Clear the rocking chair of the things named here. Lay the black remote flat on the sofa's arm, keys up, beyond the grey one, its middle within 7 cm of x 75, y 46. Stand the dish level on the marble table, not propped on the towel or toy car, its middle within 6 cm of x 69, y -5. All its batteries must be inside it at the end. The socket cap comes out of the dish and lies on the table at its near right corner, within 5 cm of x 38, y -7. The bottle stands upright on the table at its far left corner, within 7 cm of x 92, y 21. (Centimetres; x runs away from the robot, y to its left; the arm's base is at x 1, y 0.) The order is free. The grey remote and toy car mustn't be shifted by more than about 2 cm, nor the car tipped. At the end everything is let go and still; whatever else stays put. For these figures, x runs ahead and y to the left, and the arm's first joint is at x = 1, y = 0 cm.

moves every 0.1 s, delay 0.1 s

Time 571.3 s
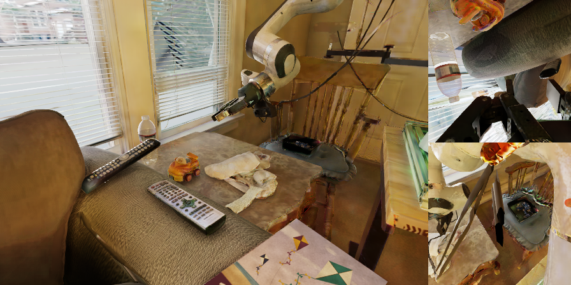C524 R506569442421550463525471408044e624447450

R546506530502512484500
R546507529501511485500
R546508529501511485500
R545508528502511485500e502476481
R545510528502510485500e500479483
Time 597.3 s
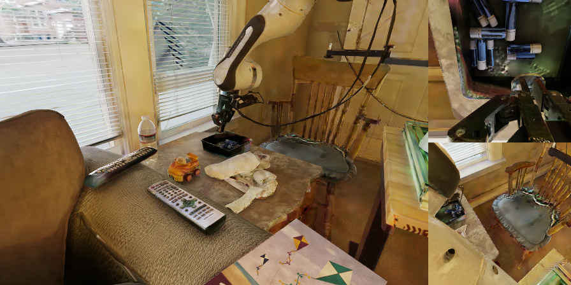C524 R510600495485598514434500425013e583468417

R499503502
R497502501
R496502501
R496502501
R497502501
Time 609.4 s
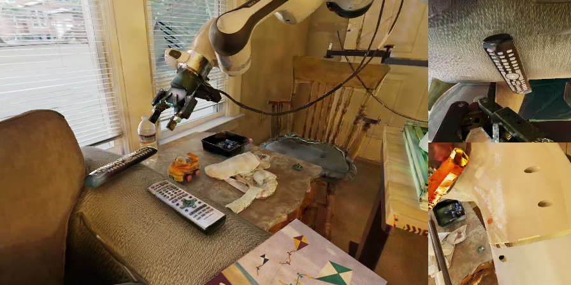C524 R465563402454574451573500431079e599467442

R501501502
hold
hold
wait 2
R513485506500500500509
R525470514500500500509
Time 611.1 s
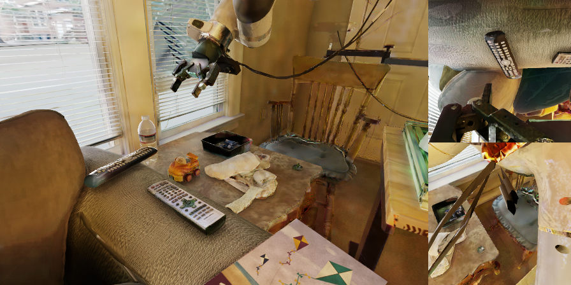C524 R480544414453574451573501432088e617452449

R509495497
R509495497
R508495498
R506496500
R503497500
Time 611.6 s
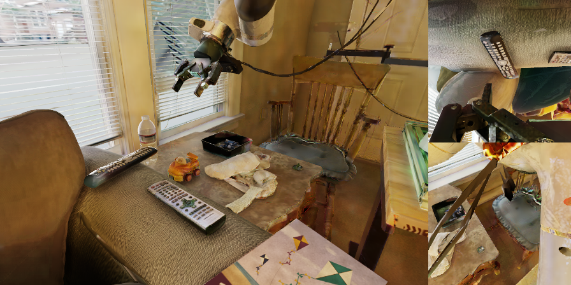C524 R482543413454574451573499431088e618450449

hold
hold
R498501500
R498501500
R498501500
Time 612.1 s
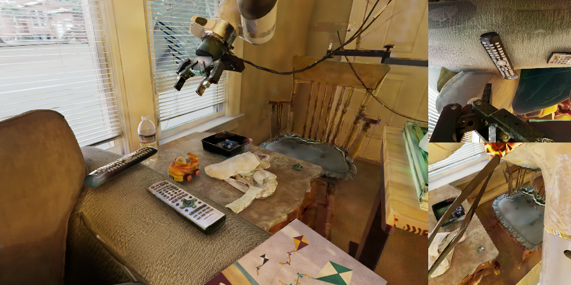C524 R482543413454575452573500431088e619448448

R498501500
R498501500
R498501500
R498501500
R498501500
R498501500
R498501500
R498501500
R498500500
hold
R498500501
R498499501
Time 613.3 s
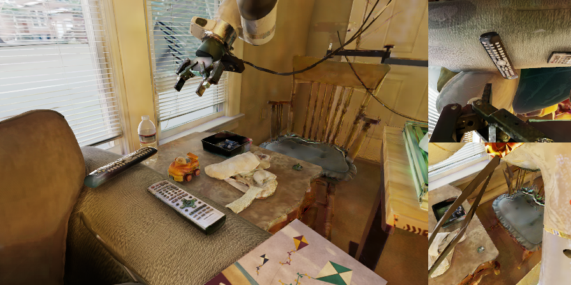C524 R482543413454574451572500431088e619449448

hold
hold
hold
hold
hold
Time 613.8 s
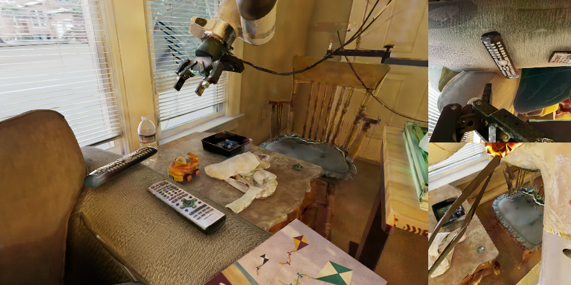C524 R482543413453574452572500431088e619449448

done
